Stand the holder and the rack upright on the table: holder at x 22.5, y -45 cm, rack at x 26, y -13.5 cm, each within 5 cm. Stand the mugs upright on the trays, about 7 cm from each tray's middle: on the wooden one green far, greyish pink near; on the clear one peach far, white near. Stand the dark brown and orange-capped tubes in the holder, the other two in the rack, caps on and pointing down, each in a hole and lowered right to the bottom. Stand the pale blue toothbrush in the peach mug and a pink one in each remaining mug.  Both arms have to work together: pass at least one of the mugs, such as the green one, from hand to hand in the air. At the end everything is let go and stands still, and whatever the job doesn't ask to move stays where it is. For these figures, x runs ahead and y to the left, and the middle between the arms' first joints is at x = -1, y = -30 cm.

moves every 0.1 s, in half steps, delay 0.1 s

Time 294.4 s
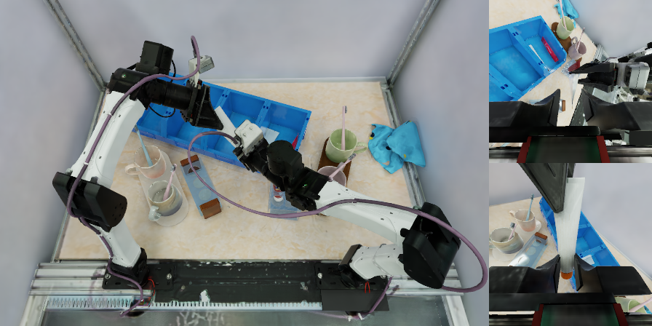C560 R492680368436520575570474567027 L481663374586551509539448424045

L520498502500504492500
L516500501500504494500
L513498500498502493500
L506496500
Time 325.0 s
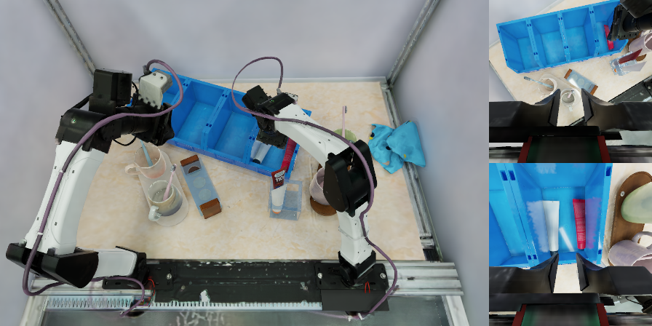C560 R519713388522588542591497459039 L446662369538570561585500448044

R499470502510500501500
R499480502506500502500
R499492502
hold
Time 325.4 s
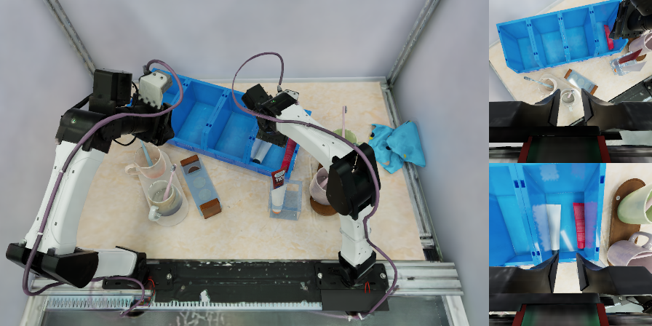C560 R519709388522586547591499459039 L446662369538570561585500448044

R499506502
R499506502
R498504501
R499504502
R499504502
R499504502
R498504501
R498504499
R498504499
R498504501
R498504501
R496504501
R496504499
R499504498
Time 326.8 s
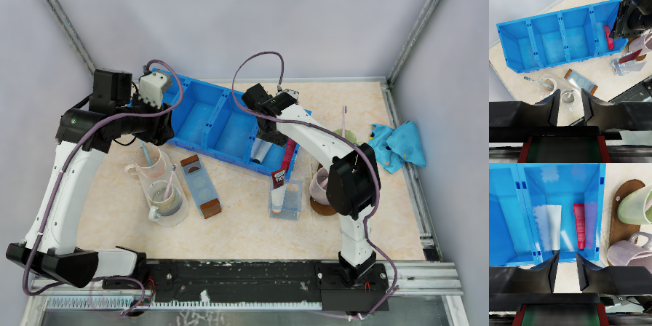C560 R519708389522586547591499459039 L446662369538570561585500448044

hold
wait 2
R510518501490498491500
R520534504482496482500
R532554505473494471500
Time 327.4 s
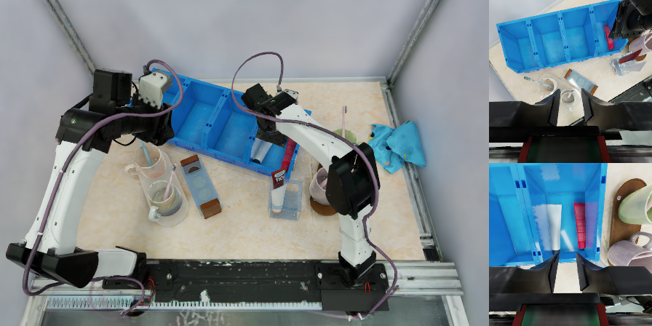C560 R518709389522586546591499459039 L446662369538570561585500448044

R546564501465492465500
R557564496462492460500
R562556495462490460500
R560550493469490464500
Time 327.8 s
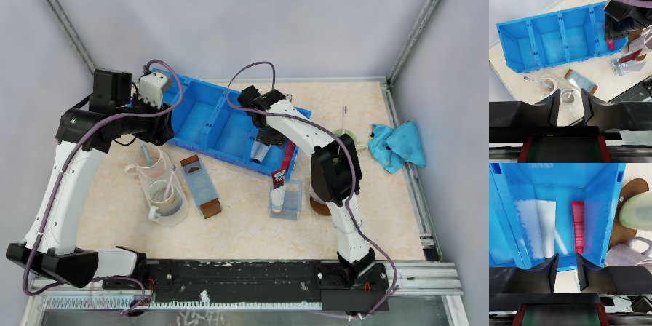C560 R521720391531589534591482464039 L446662369538570561585500448044

R557546492474492467500
R551544488483494474500
R545544490489496480500
R538540492496496484500
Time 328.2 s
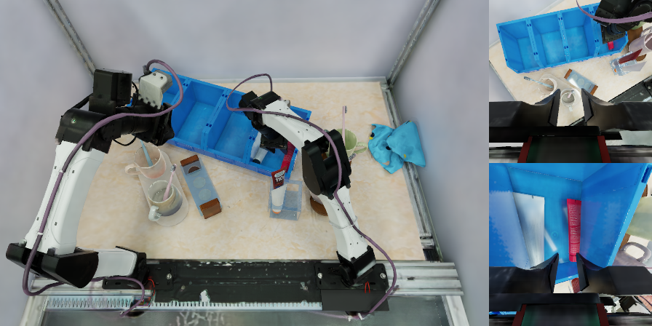C560 R525729391539589524590468470039 L446662369538570561585500448044

R533542493498498487500
R528536498501498490500
R522530502502500492500
R522528502502500492500
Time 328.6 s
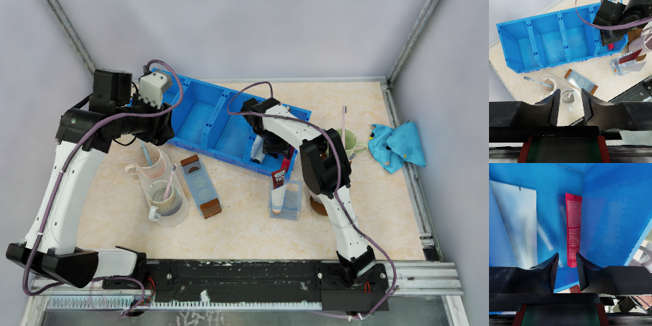C560 R527734389541588522589465472039 L446662369538570561585500448044

R522532502502500492500
R522530502502500492500
R522530504502502492500
R522530504500502492500
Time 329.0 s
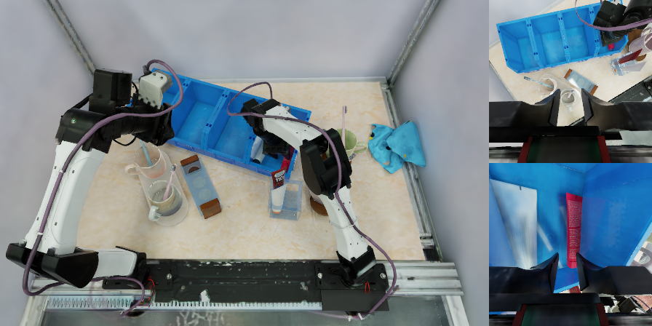C560 R527734389541588523590465473039 L446662369538570561585500448044

R522530504500502492500
R513528506502502499500
R504528509505502504500
R496526513507502510500
R487526515508504515500
R482524518510504517500
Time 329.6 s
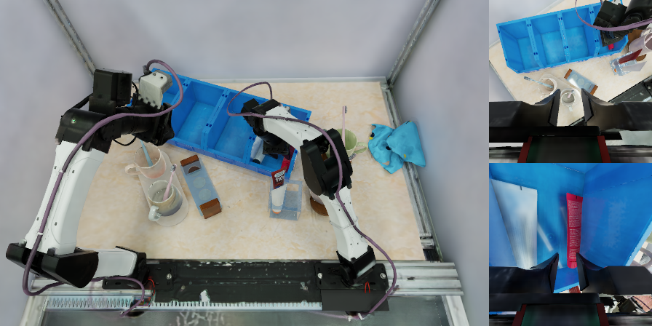C560 R527734389541588524590466473039 L446662369538570561585500448044

R478524519509504519500
R480524519509504519500
R480524519509504519500
R482524520508504517500
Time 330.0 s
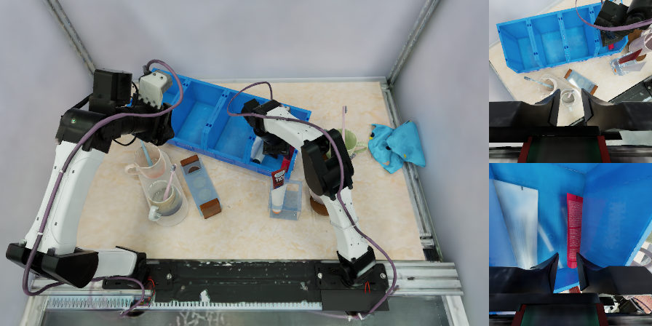C560 R527734389540588524590467473040 L446662369538570561585500448044

R482524520508504517500
R486524519508504515506
R491524516508504515506
R496526513508504515507
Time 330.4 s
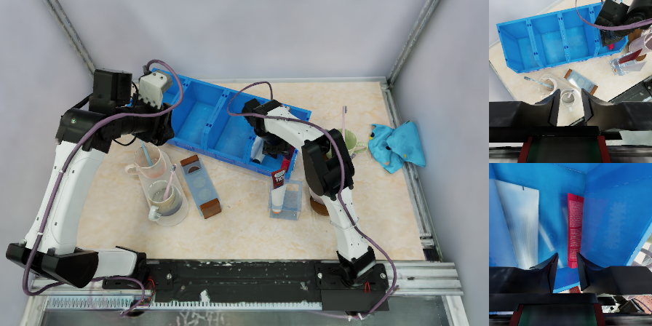C560 R527734389538589525591468473043 L446662369538570561585500448044

R503526511506504514500
R504532509505506512500
R508538509504506509500
R508538509502506507500
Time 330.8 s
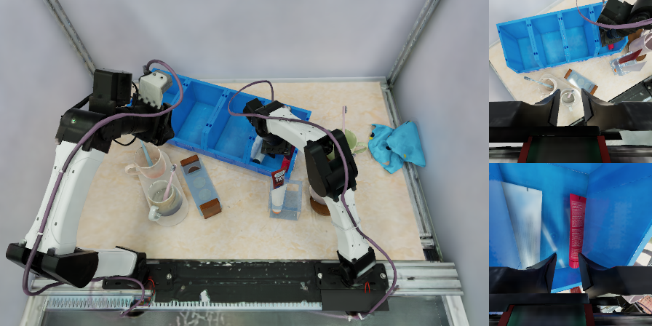C560 R526734389535590527592472473048 L446662369538570561585500448044

R508538509502506507500
R506538508500504506500
R506538508500504506500
R506538508500506506487
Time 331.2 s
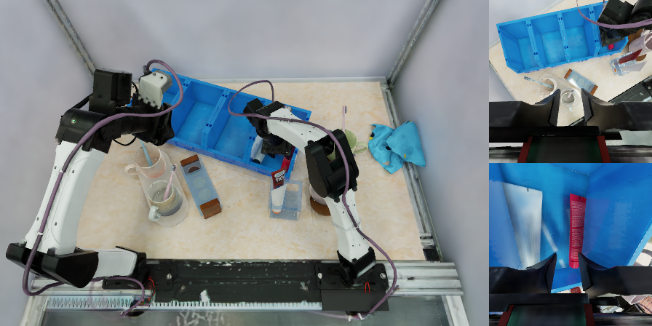C560 R526734389535590527592473473048 L446662369538570561585500448044

R508538509500506506487
R505540510500506506486
R497540512502506507494
R497542512504506507492
